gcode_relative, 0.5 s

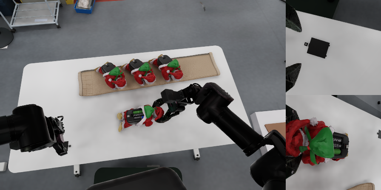R 433 -80 59, -12 63 -77, 98 20 1, 48. L 304 337 61, -3 8 -100, 94 35 0, 69. Camera 152 -10 922, 41 -2 -91, -1 -100 1

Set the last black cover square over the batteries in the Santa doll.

T1 G91 G1 X0.0 Y0.0 Z0.0 A0.0 B0.0 C0.0 S3.8
T2 G91 G1 X-3.7 Y14.6 Z-7.5 A-0.3 B-0.1 C-9.8 S69.5
